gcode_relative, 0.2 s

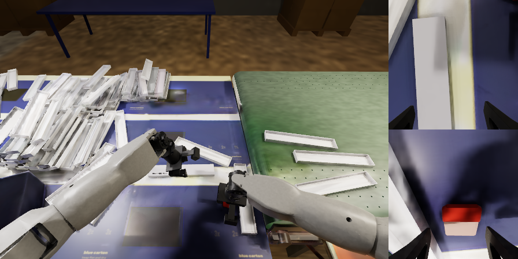R 483 -83 29, 18 -3 -98, 19 98 0, 58. L 593 98 92, 7 -43 -90, -99 3 -10, 72. Base. Camera 156 59 786, 69 0 -73, 0 -100 0

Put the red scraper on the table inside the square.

T1 G91 G1 X0.8 Y0.3 Z-4.6 A0.0 B-0.2 C-0.1 S59.3
T2 G91 G1 X0.0 Y0.0 Z0.0 A0.0 B0.0 C0.0 S72.0
